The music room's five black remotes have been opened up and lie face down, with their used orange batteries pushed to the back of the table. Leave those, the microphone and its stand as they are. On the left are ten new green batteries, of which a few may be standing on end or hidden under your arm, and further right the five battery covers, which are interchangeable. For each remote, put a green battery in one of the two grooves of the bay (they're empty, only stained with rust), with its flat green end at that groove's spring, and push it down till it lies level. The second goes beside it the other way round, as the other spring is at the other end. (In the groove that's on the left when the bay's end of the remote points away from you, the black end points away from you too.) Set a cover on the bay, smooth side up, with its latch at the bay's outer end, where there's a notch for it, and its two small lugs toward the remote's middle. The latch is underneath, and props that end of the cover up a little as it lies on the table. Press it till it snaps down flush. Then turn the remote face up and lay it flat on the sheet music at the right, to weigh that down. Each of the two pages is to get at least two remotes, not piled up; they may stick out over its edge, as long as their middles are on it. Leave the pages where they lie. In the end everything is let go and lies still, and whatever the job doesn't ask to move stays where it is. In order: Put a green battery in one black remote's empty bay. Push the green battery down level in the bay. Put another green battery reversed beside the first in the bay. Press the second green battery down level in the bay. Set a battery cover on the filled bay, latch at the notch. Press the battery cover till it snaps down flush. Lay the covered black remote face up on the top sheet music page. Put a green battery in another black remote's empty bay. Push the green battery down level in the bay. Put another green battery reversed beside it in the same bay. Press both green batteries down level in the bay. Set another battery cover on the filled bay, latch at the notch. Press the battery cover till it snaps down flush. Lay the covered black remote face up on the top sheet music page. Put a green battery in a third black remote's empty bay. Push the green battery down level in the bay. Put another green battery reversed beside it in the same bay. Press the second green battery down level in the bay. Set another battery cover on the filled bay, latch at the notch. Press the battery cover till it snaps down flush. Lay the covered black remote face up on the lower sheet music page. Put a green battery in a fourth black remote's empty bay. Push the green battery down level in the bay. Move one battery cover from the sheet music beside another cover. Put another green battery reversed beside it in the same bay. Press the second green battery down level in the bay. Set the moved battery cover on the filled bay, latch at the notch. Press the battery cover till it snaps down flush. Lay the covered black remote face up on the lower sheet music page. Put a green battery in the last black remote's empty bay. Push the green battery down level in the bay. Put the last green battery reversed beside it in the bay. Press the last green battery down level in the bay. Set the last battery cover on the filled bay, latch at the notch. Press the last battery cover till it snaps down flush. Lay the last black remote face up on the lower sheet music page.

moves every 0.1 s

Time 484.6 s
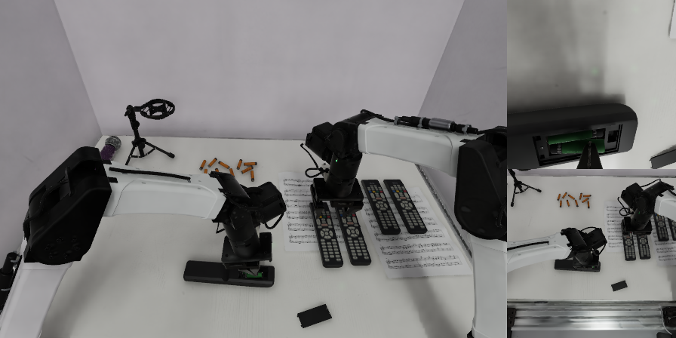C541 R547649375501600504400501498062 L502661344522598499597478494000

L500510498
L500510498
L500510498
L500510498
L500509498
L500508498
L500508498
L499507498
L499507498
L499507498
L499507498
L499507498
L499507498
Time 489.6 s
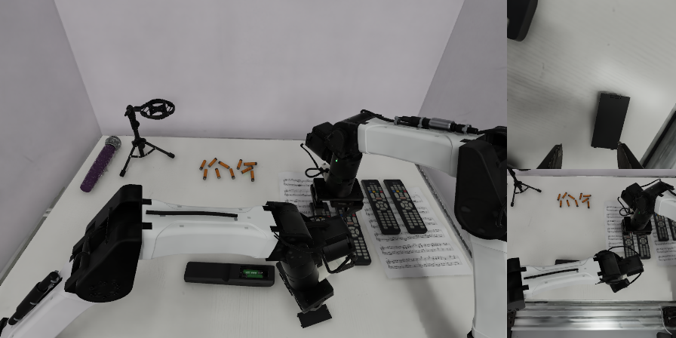C541 R547649375501600504400501498062 L530657327527596509541497409046

L519493492507514493500
L515494492506510494500
L512494492504508495500
L510495493504506495500
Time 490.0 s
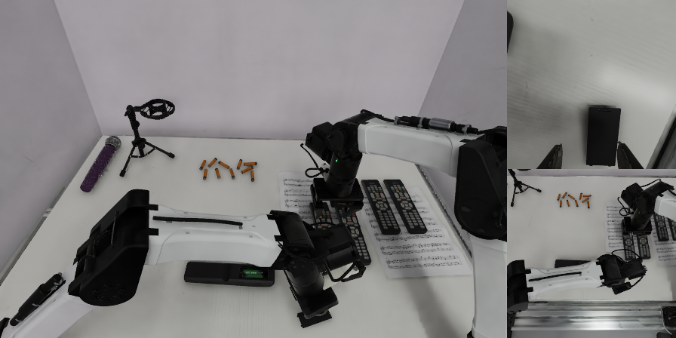C541 R547649375501600504400501498062 L533660326530595510532499405046

L509495493503505495500
L508494492503505496500
L509491492502504495500
L507489493502502496500
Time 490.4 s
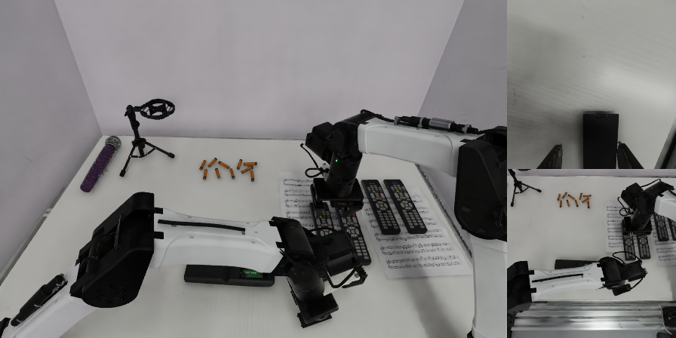C541 R547649375501600504400501498062 L534663325531595509528500404046

L505488494501500497500
L503487494501500497500
L503487495501500497500
L504486495501500497500
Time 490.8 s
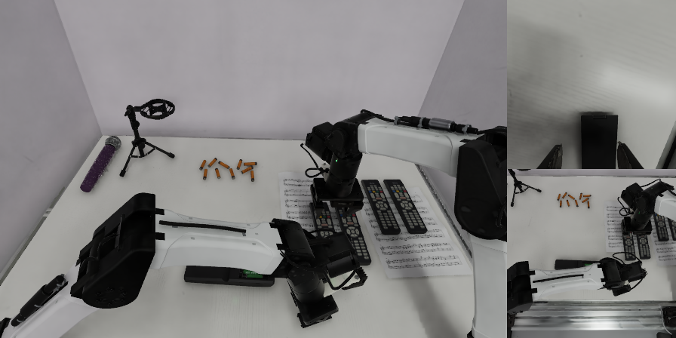C541 R547649375501600504400501498062 L534663325530595509528500404046

L504485495501500497500
L504485495501500496500
L504485495501499496500
L504486497500499497500
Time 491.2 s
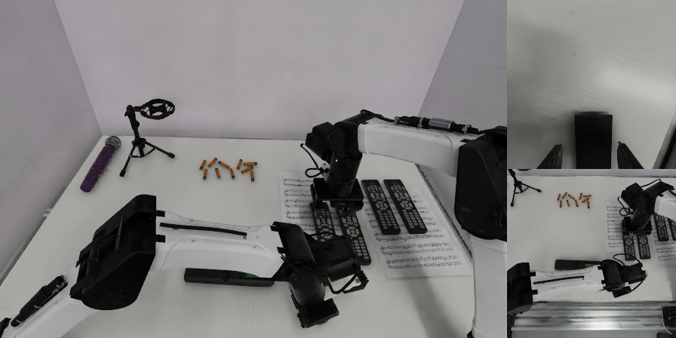C541 R547649375501600504400501498062 L534664323530595509527501404046

L504484500500499497500
L504483502500499496500
L503484503500499496500
L503484502500499497500
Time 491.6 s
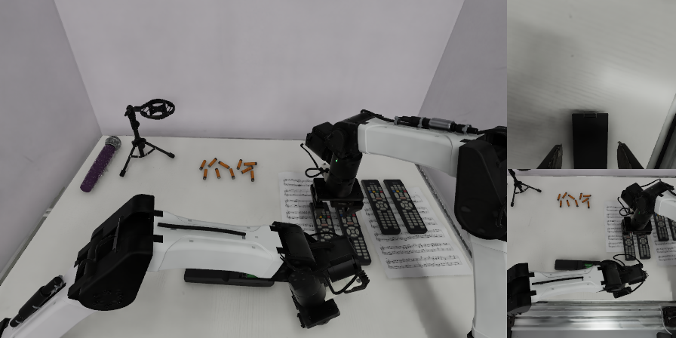C541 R547649375501600504400501498062 L534662323532594510528501404046

L502489502
L501497502
L500501502
L500502502
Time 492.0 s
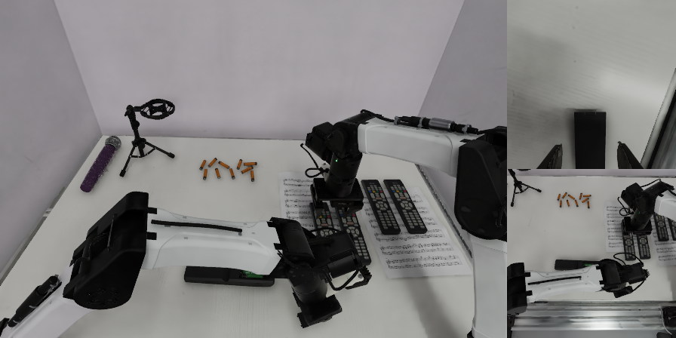C541 R547649375501600504400501498062 L535659323534594510528500404046

L500502501
L500503500
L499504500
L499505501
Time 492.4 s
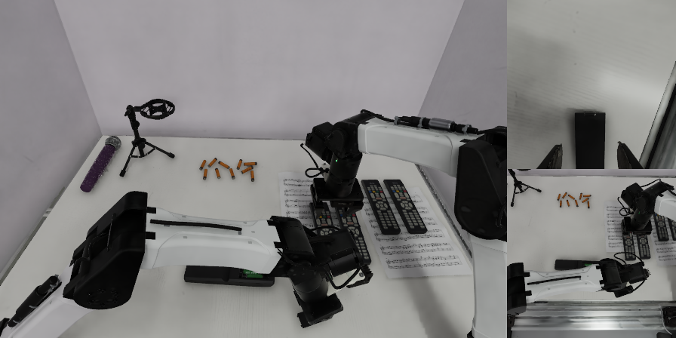C541 R547649375501600504400501498062 L535658323534594510528500404046

L499506500
L499506500
L499506499
L500508501501501500500
L502510501
L501515501
L501520501501501501500
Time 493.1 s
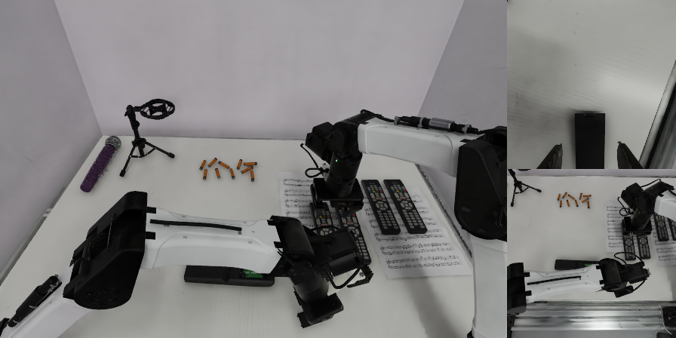C541 R547649375501600504400501498062 L536658323535593510528500404046

L501522500
L499525500500501503500
L498525500500501504500
L498523501500501503500
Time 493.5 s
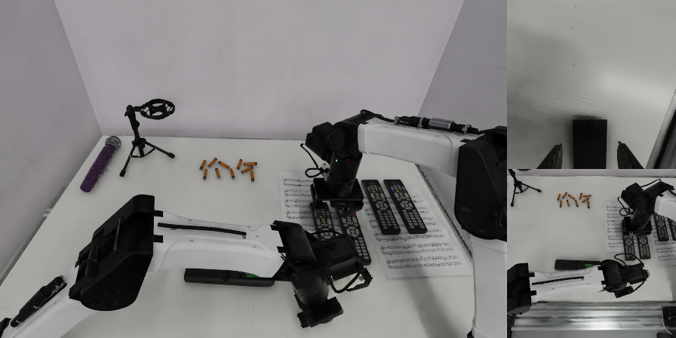C541 R547649375501600504400501498062 L536663323533594510528500404046

L499520500
L500515500
L500514500500501501500
L499514500
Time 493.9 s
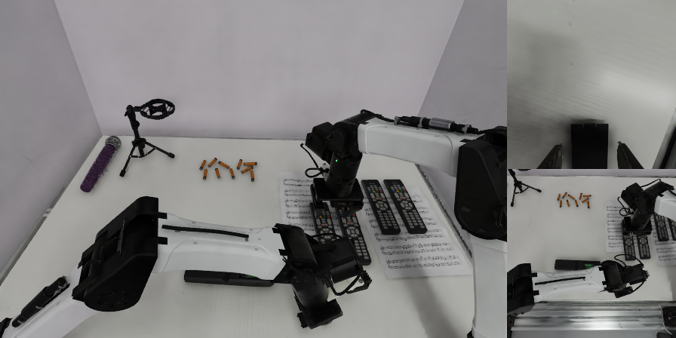C541 R547649375501600504400501498062 L536664323532594510528500404046

L498514500
L499512500
L499510500
L499509500
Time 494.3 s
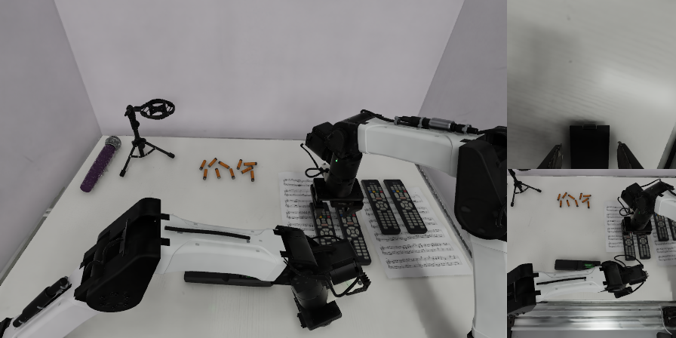C541 R547649375501600504400501498062 L536666323531594510528500404046

L499508500
L499507500
L499505500
L498504499
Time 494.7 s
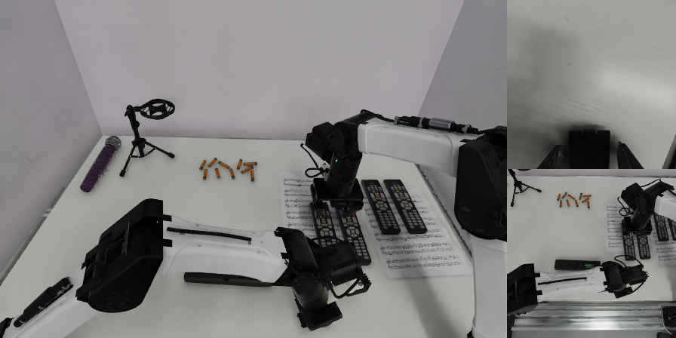C541 R547649375501600504400501498062 L536667324532594510528501404046

L497504499
L497504499
L497503500
L498501500
L498502500
L498501499
L498501499
L498502499
L498501500
L498501500
L498501500
L499501499
L499501499
L502488500501500498500
L505474502501500496500
L505455501501499494500
L504437501501499492500
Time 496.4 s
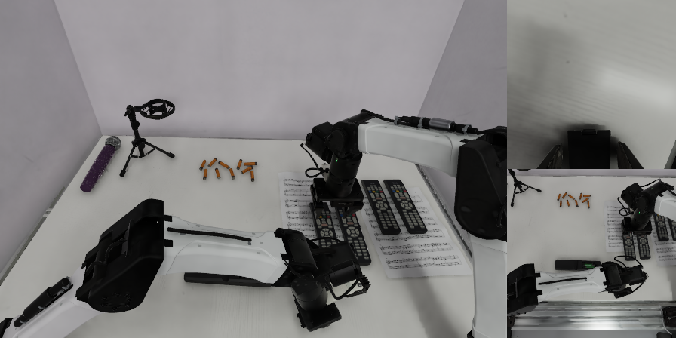C541 R547649375501600504400501498062 L535667323531595510527501404046

L502443500501499493500
L503450501501499492500
L505464501501499493500
L504478501500499495500
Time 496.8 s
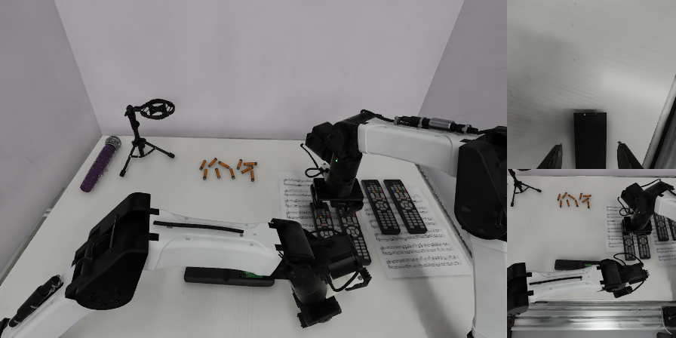C541 R547649375501600504400501498062 L534661323532594510527501404046

L503486500500499497500
L504487501500499497500
L505488501500499497500
L505491501500499497500
L505494500
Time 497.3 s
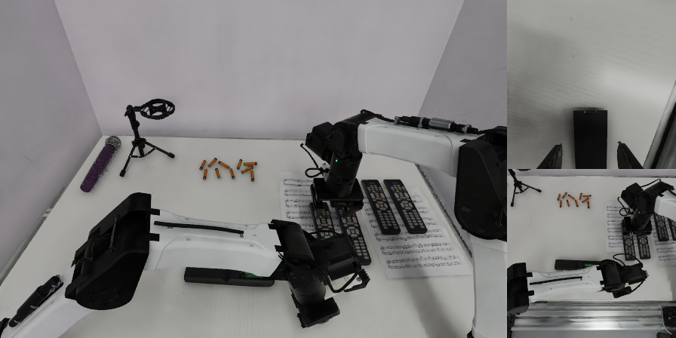C541 R547649375501600504400501498062 L534662323531594510527501404046

L505495500
L506493501
L507490502500499497500
L508489502500499497500
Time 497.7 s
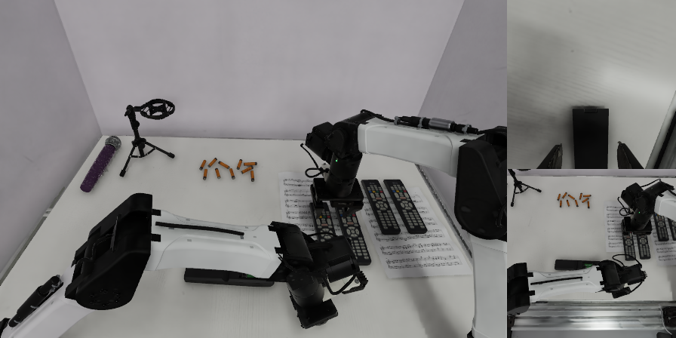C541 R547649375501600504400501498062 L533663323531595510527501404046

L508489501500499497500
L508489501500499497500
L508489501500499497500
L507490501500499497500
L504493501
L501497500
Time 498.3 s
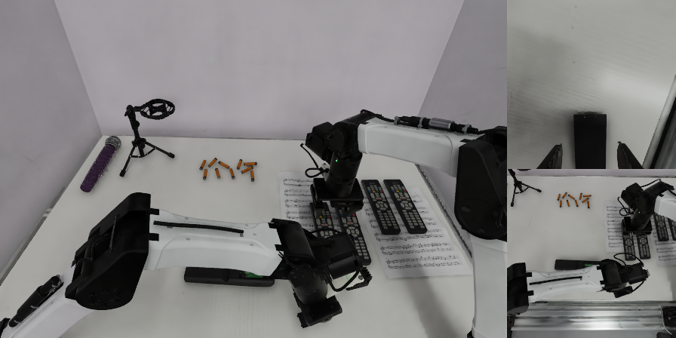C541 R547649375501600504400501498062 L535660323533594510527501404046

hold
hold
L501500500501500500500
L502502501
L502507501
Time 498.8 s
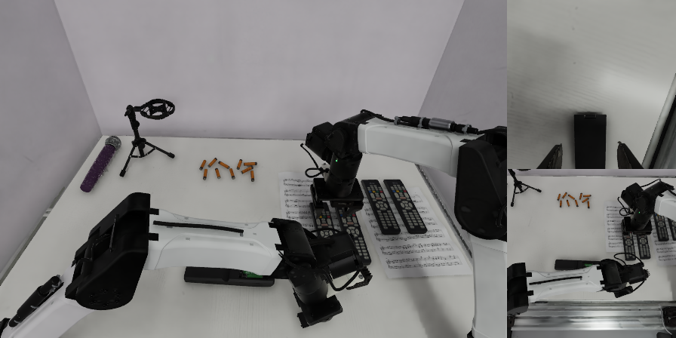C541 R547649375501600504400501498062 L535660323534594510528500404046

L501512502501501501500
L500515502
L500515502
L501514501501501501500
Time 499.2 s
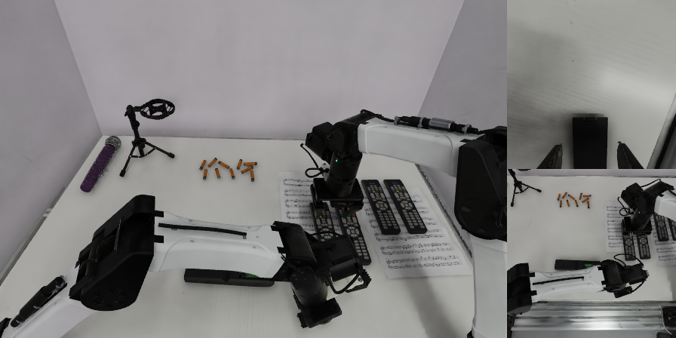C541 R547649375501600504400501498062 L535663323532594510528500404046

L501514501
L501516501
L501515502501501501500
L501513501
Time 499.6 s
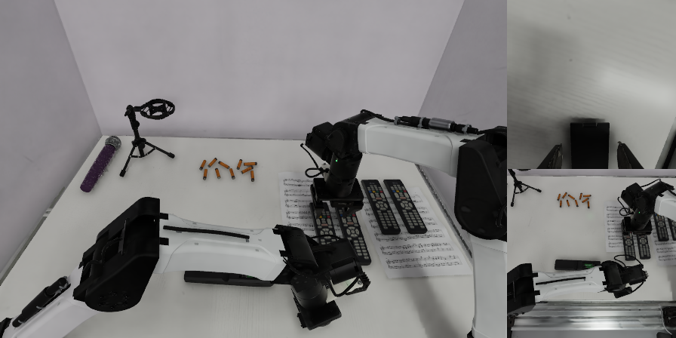C541 R547649375501600504400501498062 L535666323531595510528501404046

L500510501
L501507501
L501504502
L501504502
L501504502
L501504501
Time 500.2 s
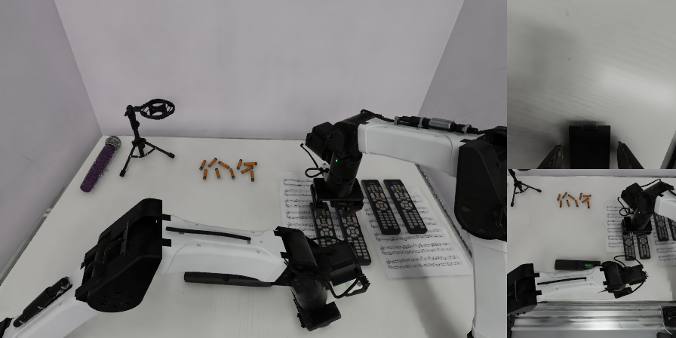C541 R547649375501600504400501498062 L535666323531595510528501404046

L500505501
L499505501
L497506500
L496506500
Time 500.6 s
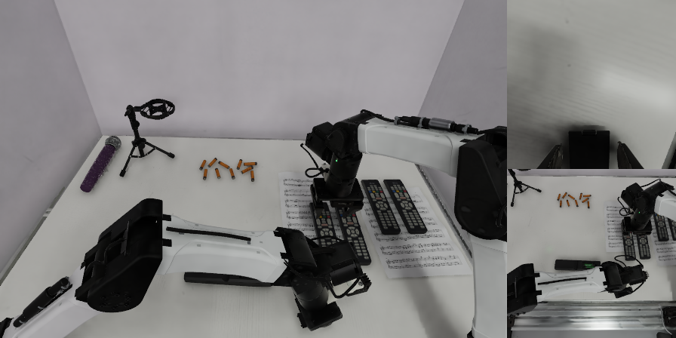C541 R547649375501600504400501498062 L536667324532594510527501404046

L496505500
L498502500
L499501500
L499501500
L498501500
L499501500
hold
L499501500
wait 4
L502488501501499499500
L506474502501499497500
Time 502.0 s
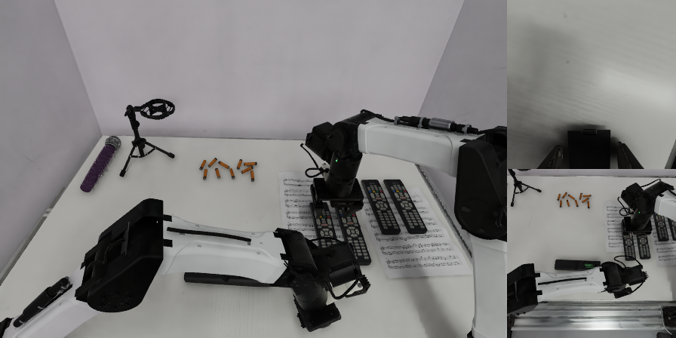C541 R547649375501600504400501498062 L536667323532594510527501404046

L505455501501499495500
L506437501500499492500
L504447499500499492500
L502456499500499492500
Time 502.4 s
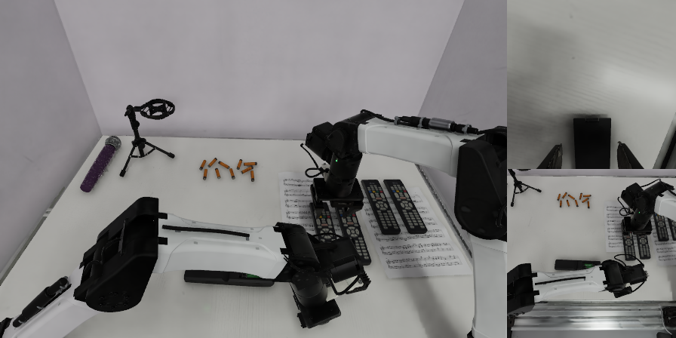C541 R547649375501600504400501498062 L535663324530595510527502404046

L504466498500499492500
L503476499499499494500
L503483499499499495500
L504485499499499495500
